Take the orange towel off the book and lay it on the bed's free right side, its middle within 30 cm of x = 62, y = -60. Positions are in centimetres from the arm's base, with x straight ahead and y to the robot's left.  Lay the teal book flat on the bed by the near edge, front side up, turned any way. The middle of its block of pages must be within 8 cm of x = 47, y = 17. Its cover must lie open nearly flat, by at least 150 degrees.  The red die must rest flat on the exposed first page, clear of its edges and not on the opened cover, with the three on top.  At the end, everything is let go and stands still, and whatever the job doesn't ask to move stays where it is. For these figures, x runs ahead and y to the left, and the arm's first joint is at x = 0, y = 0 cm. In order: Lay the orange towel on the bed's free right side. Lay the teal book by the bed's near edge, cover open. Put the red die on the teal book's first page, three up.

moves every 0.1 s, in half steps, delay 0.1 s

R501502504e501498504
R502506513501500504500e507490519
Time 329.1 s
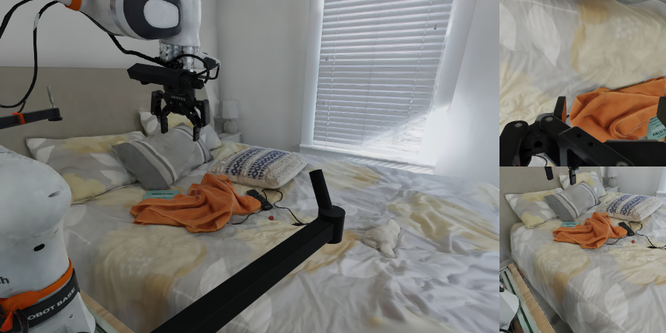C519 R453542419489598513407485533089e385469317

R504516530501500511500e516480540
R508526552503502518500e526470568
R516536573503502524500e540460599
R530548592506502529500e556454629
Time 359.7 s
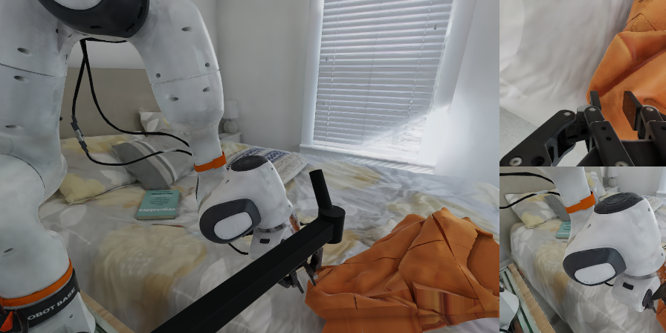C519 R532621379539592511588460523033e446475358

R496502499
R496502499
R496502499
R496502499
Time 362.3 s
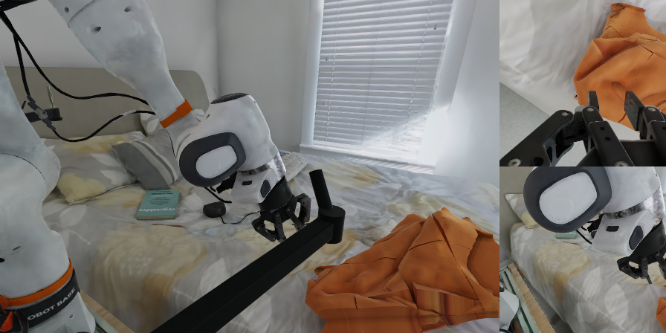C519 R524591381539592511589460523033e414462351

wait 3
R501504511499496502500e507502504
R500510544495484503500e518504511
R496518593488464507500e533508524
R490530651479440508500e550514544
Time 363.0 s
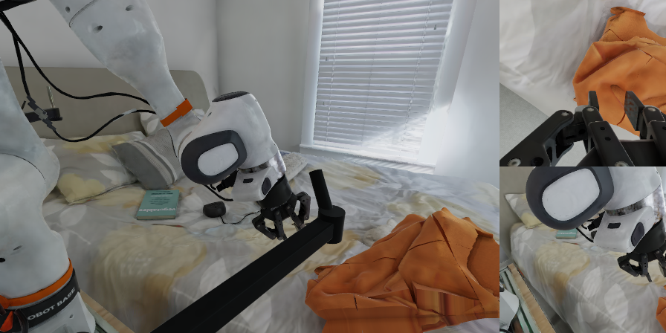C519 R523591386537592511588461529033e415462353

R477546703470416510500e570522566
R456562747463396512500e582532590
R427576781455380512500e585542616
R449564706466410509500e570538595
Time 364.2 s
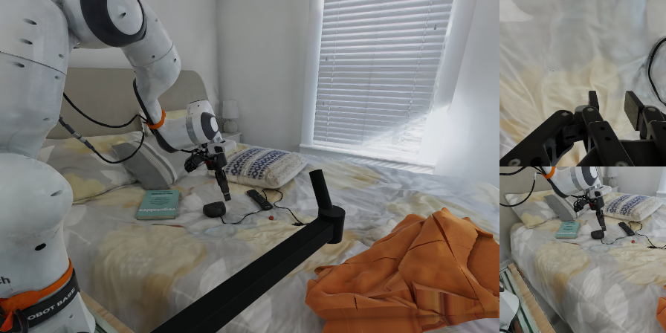C519 R472611479528596494472514595033e422478393

R330570640463410491500e456580610
R288576643460404486500e429594615
R262578633457396481500e408606611
R319566600467418486500e429586586
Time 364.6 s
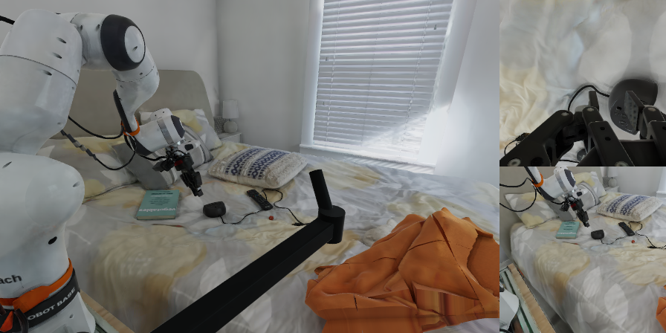C519 R440618500542591492433537565033e411488408

R286570592465418484500e408596580
R273570578464414479500e396604570
R253570568463410477500e380610561
R314562546473436484500e410590545
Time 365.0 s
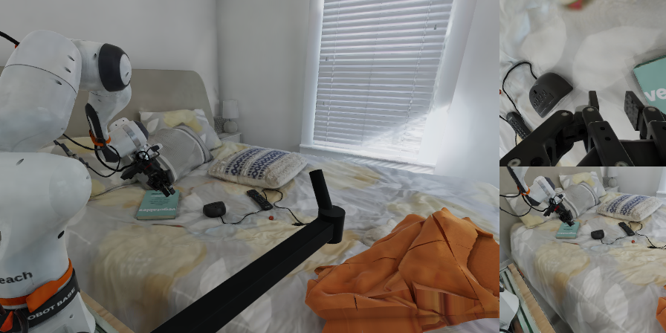C519 R406623512556583499420554526033e396498417

R327560531475442485500e413588533
R352556522477448485500e426580524
R368552516477452487500e436574519
R396548507479464492500e452562515
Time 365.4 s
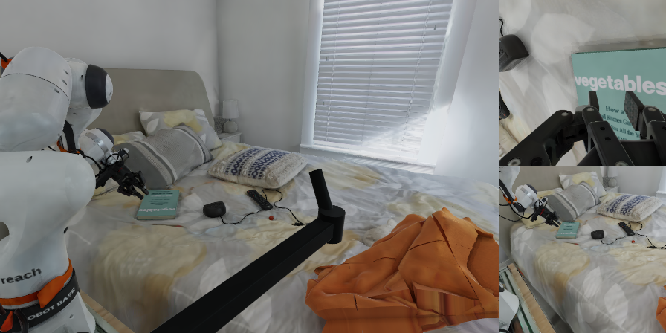C519 R381627516564576508423564501033e383507420

R434542504484476497500e471548513
R468538503487486502500
R487534501488490505500
R492532498488492505500
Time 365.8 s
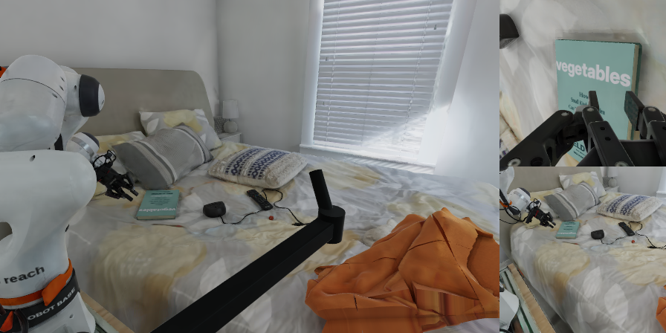C519 R374628517566574511426567495033e378512421

R489532495488492505500
R487534494488492505500
R485532494490494505500
R487524494494498507500
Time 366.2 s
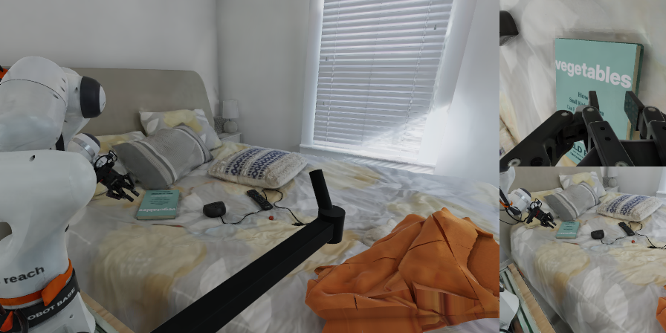C519 R374630516566575510426567490033e378513422

R490514497496500505500
R494506500
R496500501
R496500499
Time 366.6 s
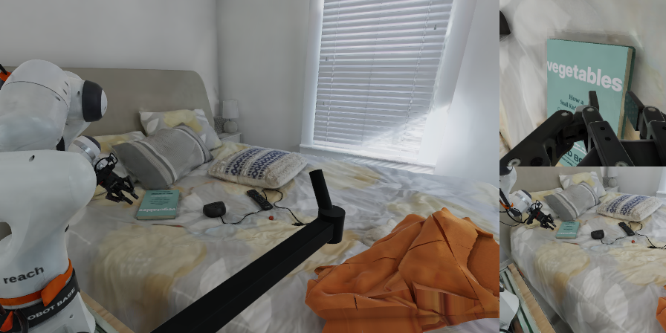C519 R373632516565576509425565489033e378514422

R497500497
hold
hold
hold
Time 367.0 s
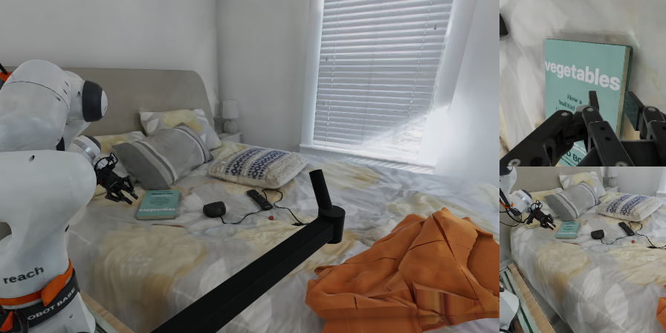C519 R373632516564576509424565489033e378515423

hold
R502514515502500499500
R501528532505500497500
R503542549510500495500
R503552563510498493500
R503554568513498491500
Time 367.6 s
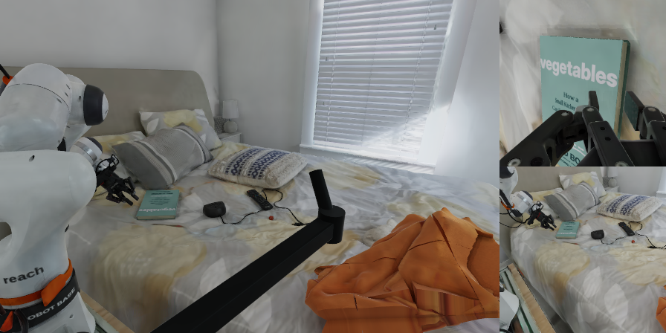C519 R373636519563577509424564491033e378520424

R501552567513496489500
R502544557511496491500
R506536545509496490500
R508528536507496492500
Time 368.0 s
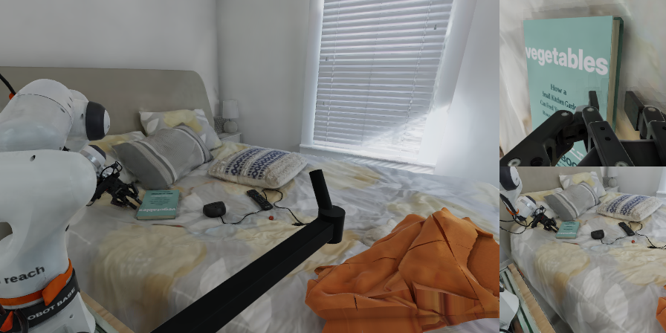C519 R374643526565575512425566493033e376529426

R507532525504496493500
R513532518504496495500
R516532515504496495500
R521532512503496497500
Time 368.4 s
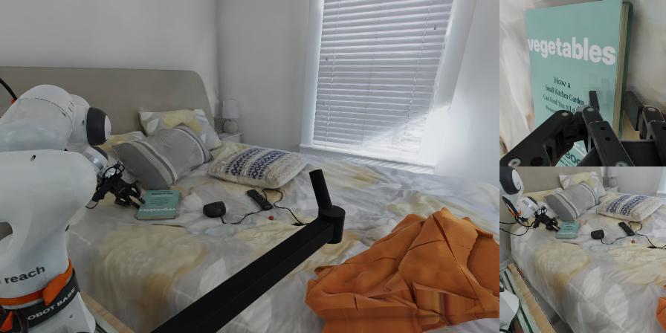C519 R376643528566574512426567494033e376532426

R526530512
R530528511
R533526509
R529524508
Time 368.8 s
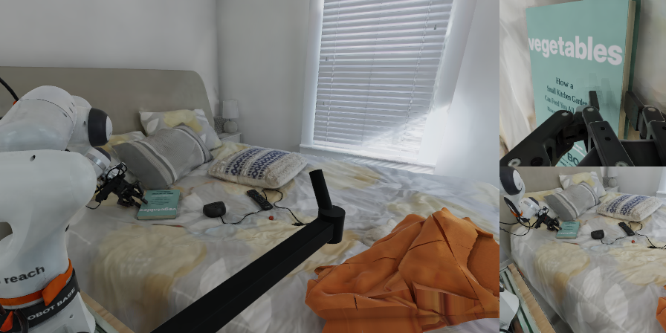C519 R378644529566574513426567494033e377533427

R526522505
R522512502501496496500
R520504502502496494500
R521496500502496494500
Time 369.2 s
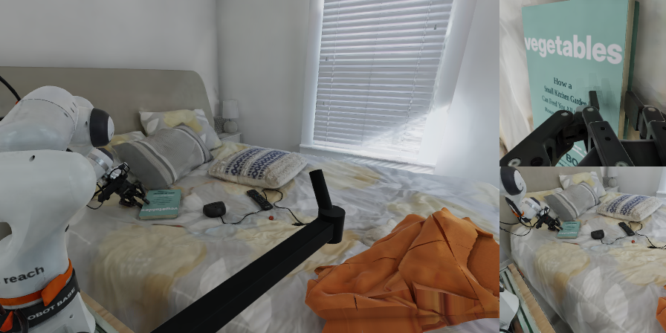C519 R380645530565575513425566494033e378532427

R521488500502496494500
R523478498502496494500
R525468499502496494500
R530454498502496494500
R532442497500496494500
R537426496500496494500
R541418495500496494500
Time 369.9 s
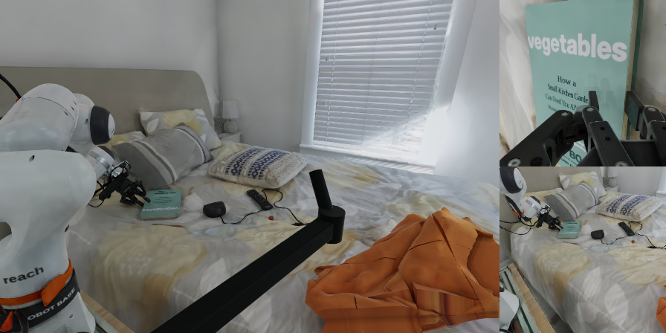C519 R381641531565575513425566494033e379529427

R550408492500498494500
R560402488500498494500
R570406487498498499500
R577410485498496506500
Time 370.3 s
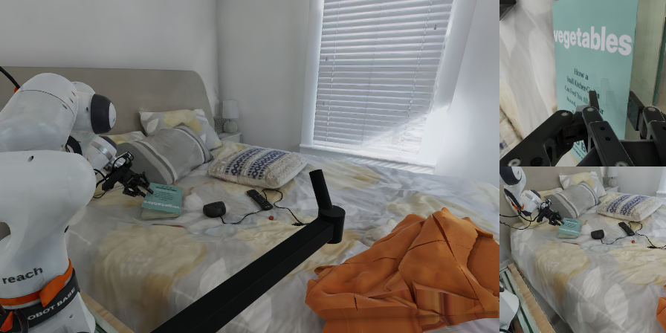C519 R387630532565575514425566495033e383521426

R568432482497496512500
R552452478496496513500
R534468475494498513500
R520478473495498511500
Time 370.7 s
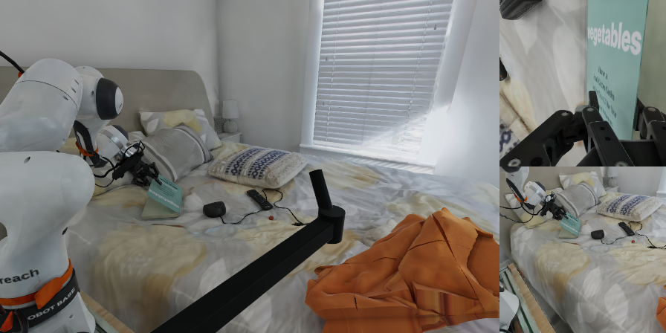C519 R396622534560579514421561494033e389513424

R514482475495498511500
R512484479497496512500
R514482479497498512500
R514482479498498508500
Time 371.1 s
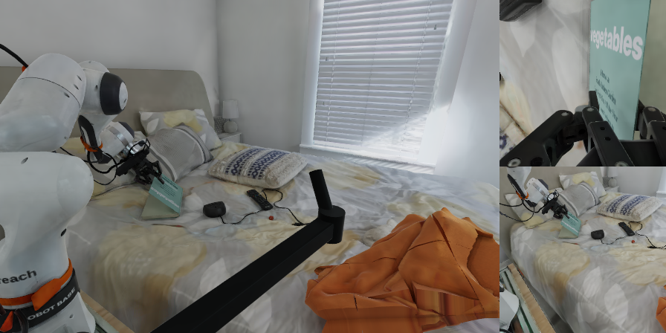C519 R398621533555583513417556492033e393510423

R510484480
R504488478
R500490479
R500492479
